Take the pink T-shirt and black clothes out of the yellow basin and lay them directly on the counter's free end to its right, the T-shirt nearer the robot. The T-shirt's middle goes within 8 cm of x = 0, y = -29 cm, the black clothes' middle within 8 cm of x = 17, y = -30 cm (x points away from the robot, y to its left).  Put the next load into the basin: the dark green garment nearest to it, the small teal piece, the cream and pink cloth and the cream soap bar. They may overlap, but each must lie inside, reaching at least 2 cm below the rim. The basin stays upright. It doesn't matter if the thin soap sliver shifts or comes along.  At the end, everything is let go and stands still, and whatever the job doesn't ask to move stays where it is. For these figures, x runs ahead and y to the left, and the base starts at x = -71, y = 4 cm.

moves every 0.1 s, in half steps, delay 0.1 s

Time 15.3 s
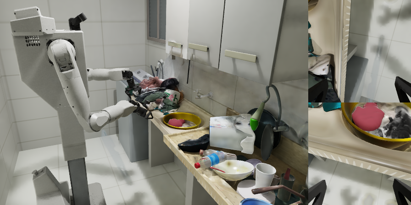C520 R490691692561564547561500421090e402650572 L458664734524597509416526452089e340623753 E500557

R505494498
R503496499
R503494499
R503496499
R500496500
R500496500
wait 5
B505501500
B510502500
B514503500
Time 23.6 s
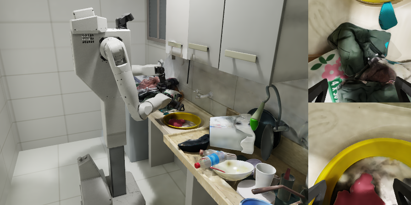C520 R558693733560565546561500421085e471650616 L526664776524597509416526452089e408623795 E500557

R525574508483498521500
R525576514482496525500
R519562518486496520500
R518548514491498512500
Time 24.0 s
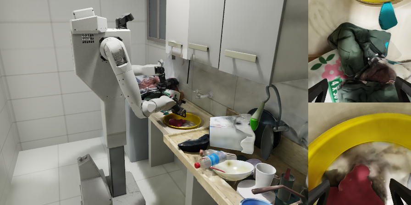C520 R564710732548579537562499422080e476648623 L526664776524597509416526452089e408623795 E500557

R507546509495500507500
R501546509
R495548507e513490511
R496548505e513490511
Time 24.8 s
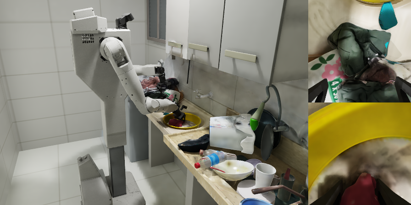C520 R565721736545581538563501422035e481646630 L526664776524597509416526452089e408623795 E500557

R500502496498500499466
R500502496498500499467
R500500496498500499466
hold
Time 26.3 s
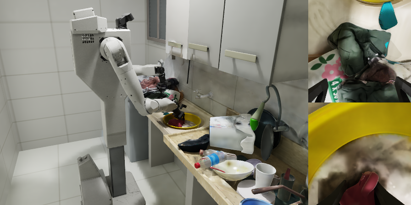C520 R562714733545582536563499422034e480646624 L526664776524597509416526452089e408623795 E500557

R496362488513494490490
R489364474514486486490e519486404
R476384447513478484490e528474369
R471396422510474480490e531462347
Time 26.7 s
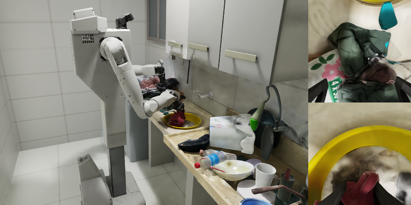C520 R560693727548576543568499427034e480646610 L526664776524597509416526452089e408623795 E500557

R463392410511470478490e526448332
R457382403514468475490e525432318
R451372395517464474490e524414309
R446364386516462472490e521396300
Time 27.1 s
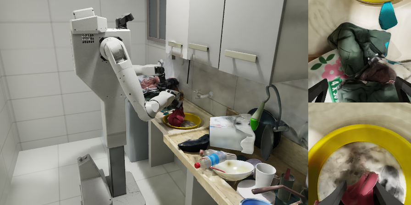C520 R555682715548571552577495436034e483639588 L526664776524597509416526452089e408623795 E500557

R445370390515462474490e519392312
R444376396514464475490e514388325
R454398421512472481490e509408364
R463418447510478487490e506430403
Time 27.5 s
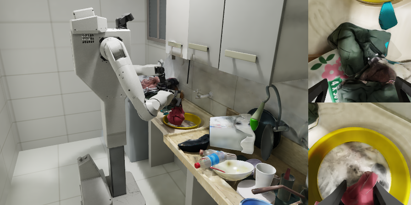C520 R551672702547564561583490445034e485630570 L526664776524597509416526452089e408623795 E500557

R475440471506486490490e504454441
R491464494505494493490
R502476512505498498490
R496476522508496501490
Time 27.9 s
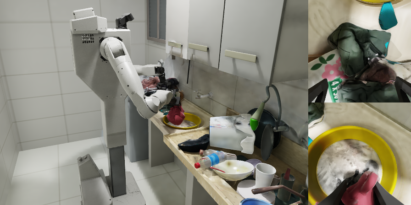C520 R548668695547563562586486450034e486623560 L526664776524597509416526452089e408623795 E500557

R499474519509498499490
R502472518507500498490
R502474516507500498490
R501478513
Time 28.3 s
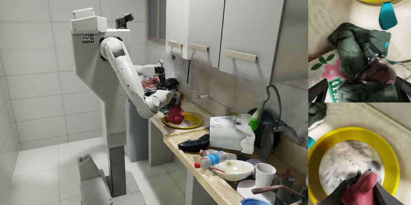C520 R548667696546562564586488450034e486624560 L526664776524597509416526452089e408623795 E500557

R501482509
R502488505
R501492503
R499494502
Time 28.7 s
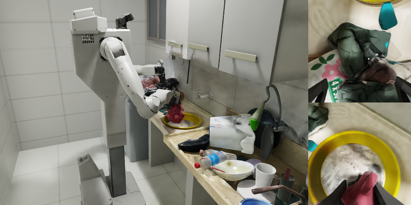C520 R548665697546561565586488450034e486624560 L526664776524597509416526452089e408623795 E500557

R500496500
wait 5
R494490467497494503490
R485482434495490507490
R482478409493490506490
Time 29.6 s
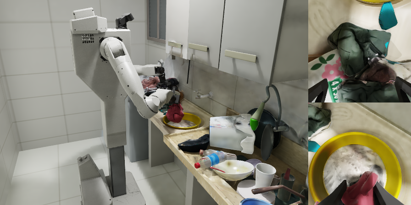C520 R545662695540561568589492455034e486620556 L526664776524597509416526452089e408623795 E500557

R495490421490494503490
R487494426491492505490
R485492447495492507490
R477484439495490507490
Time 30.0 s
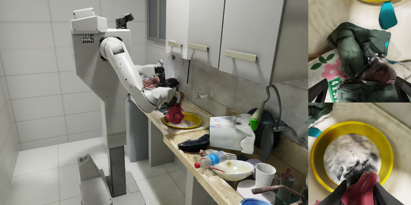C520 R543659681536565567591492459034e486607544 L526664776524597509416526452089e408623795 E500557

R487490441494494504490
R489488429494494504490
R490492438493494506490
R484492433493492508490
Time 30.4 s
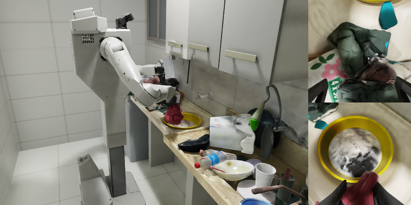C520 R541656670531568567593494464034e485595535 L526664776524597509416526452089e408623795 E500557

R488492439493492506490
R488490433495492507490
R492494439494494504490
R495496425492496503490
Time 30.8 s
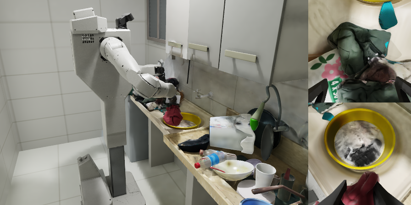C520 R539654659524570567595496469034e484580529 L526664776524597509416526452089e408623795 E500557

R495498436494498504490
R494496429496500505490
R497498436
R499502420494500504490
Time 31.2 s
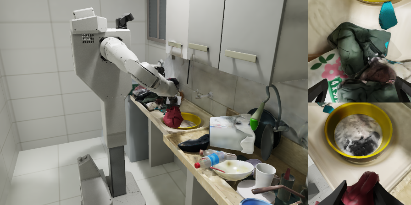C520 R539652647523571567595497470034e483565524 L526664776524597509416526452089e408623795 E500557

R499504433493502506490
R503506417491502505490
R506504436
R506506414494504504490
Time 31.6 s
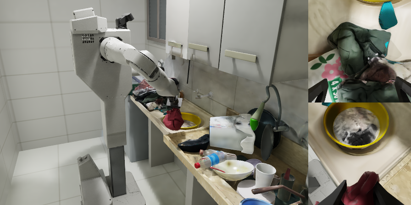C520 R539652635521573565595499470034e482551522 L526664776524597509416526452089e408623795 E500557

R509506390494506504490
R515528392489504506490
R528546408483504506490
R528564468485504505490
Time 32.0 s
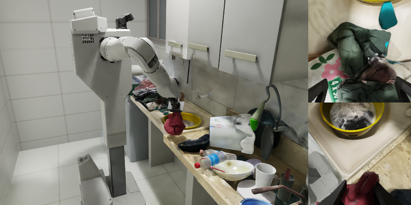C520 R543656617522577560594499467034e481542522 L526664776524597509416526452089e408623795 E500557

R507546505491502505490
R500544532495500507490
R500534522493500506490
R513544522492500503490
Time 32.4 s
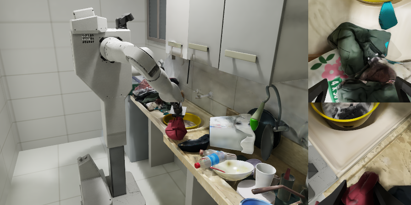C520 R544664622519580557594500467034e482555522 L526664776524597509416526452089e408623795 E500557

R516554524490500504490
R516540515492502503490
R511538526497502503490
R509544525492500503490
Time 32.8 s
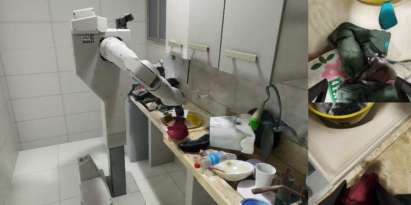C520 R547672626519583553595499467034e482569525 L526664776524597509416526452089e408623795 E500557

R516550526491502501490
R512554530495504502490
R498538516499502504539
R487524506500500504539
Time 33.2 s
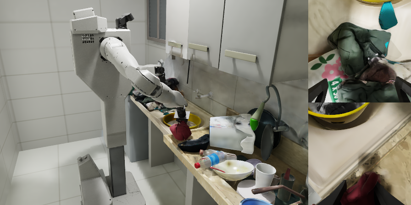C520 R553678631522584549594495466039e483580527 L526664776524597509416526452089e408623795 E500557

R486516492496500505533
R487514489496500505513
R487512489496500505500
R487512489496500505500
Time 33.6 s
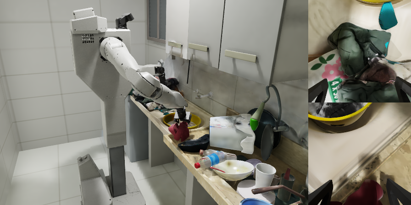C520 R552679632521584550594496466072e483582528 L526664776524597509416526452089e408623795 E500557

R490508492
R493504495
R497502497
hold
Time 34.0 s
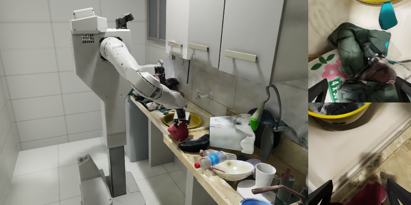C520 R551680631520585549594497466072e483582528 L526664776524597509416526452089e408623795 E500557

hold
hold
hold
hold
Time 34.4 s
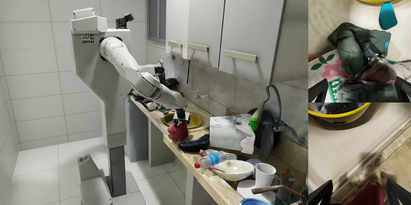C520 R551680631520585549594497466072e483582528 L526664776524597509416526452089e408623795 E500557

hold
hold
hold
R500496500
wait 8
R505464515
R512432530
R518440563504512495519
R531458585508526490519
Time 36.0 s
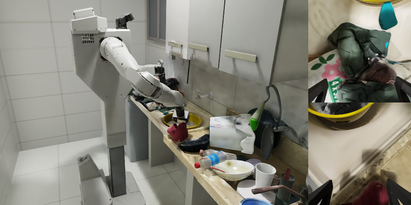C520 R552673635522586546593497463081e483585530 L526664776524597509416526452089e408623795 E500557

R520500602507532492510
R505522618510534497500
R510530620509538495500e494640586
R521530627509544493500e491648604
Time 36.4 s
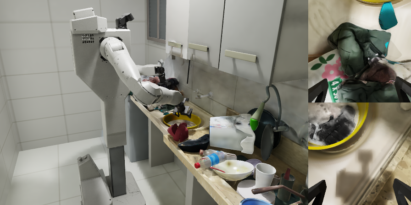C520 R556675651536583544583493445090e484600538 L526664776524597509416526452089e408623795 E500557

R526532635510548491500e489654625
R526534646510552491500e485660647
R528536657510556491500e482664671
R529538671511560489500e476664697
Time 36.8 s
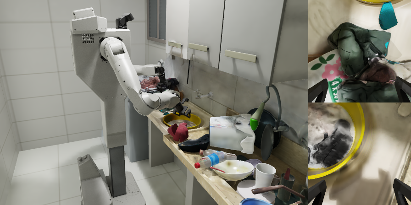C520 R559680665548580538570492429090e482617551 L526664776524597509416526452089e408623795 E500557

R530546675511566489500e467662719
R529552682511570489500e456660743
R531574678505568493500e457648756
R530596673501564498500e456634769
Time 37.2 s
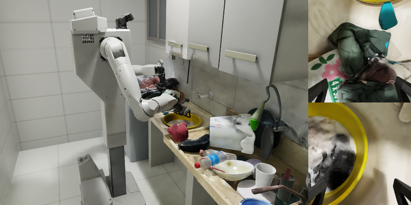C520 R563685678557576530555491417090e480632568 L526664776524597509416526452089e408623795 E500557

R530630652489554506500e468610760
R529662632481544516500e480590752
R527666612477534519500e490568731
R521664592475526520500e497550708
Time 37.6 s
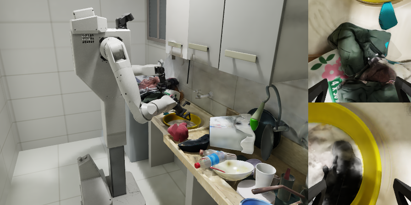C520 R568699688559579518542490410090e477642588 L526664776524597509416526452089e408623795 E500557

R513628576478518517500e501532666
R504588560484512513500e502520621
R500546543493506508500e502508576
R503506525
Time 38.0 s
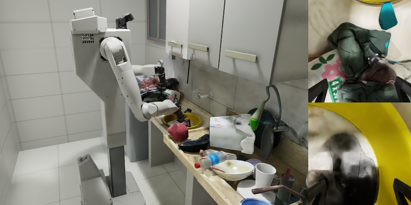C520 R567717698553585507536485408090e477647605 L526664776524597509416526452089e408623795 E500557

R509488504
R517490490
R513492490
R510492496
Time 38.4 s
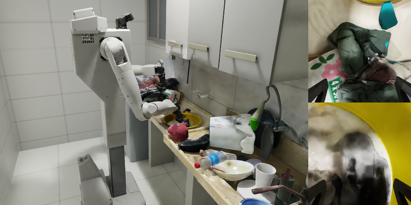C520 R567716699553585508537486408090e477647609 L526664776524597509416526452089e408623795 E500557

R508492497
R505494498
R503496499
hold
